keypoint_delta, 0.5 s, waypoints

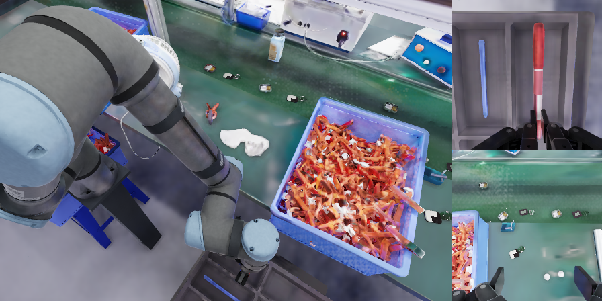R 630 289 143, 25 89 39, 85 -1 -53, 88. L 71 804 133, 0 100 1, 53 -1 85, 10. Camera 698, 0 82 57, 100 0 0

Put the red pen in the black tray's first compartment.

R500500500496500502504500498 L511518499495499490505499507
